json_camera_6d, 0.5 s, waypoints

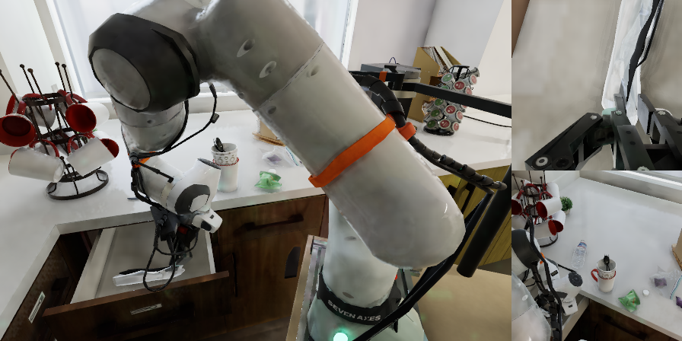R -249 287 798, -36 90 26, -49 -42 76, 19. Camera 802, 0 -88 -48
{"arm": {"position": [-0.249, 0.287, 0.798], "rotation": [-0.793, -0.145, -0.592, -0.492, -0.422, 0.762], "gripper": 0.019}}

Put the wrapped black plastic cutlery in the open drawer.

{"arm": {"position": [-0.248, 0.288, 0.797], "rotation": [-0.793, -0.144, -0.591, -0.492, -0.421, 0.762], "gripper": 0.059}}
